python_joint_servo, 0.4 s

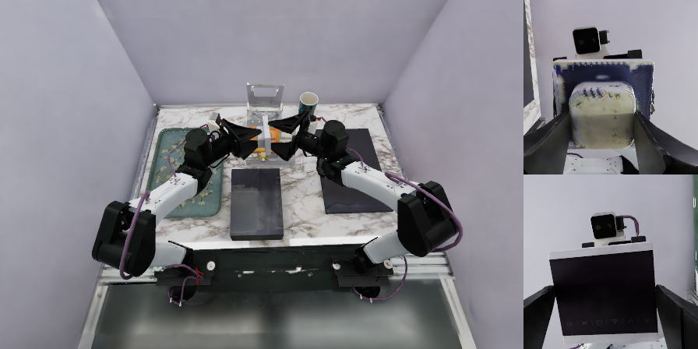R joints 27 88 53 34 -28 96, 349 5 292, 56 83 -3, -11 4 -99, 88. L joints -20 80 44 38 32 -94, 340 56 291, 61 -79 2, 2 3 100, 52. Camera -111 45 851, 49 -1 -87, -1 -100 0
right.servo_j([0.476, 1.534, 0.926, 0.588, -0.497, 1.672])
right.gripper.move(0.088)
left.servo_j([-0.357, 1.394, 0.769, 0.666, 0.567, -1.632])
left.gripper.move(0.052)

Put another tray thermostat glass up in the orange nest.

right.servo_j([0.492, 1.543, 0.904, 0.642, -0.513, 1.597])
left.servo_j([-0.362, 1.400, 0.758, 0.644, 0.569, -1.593])
left.gripper.move(0.032)
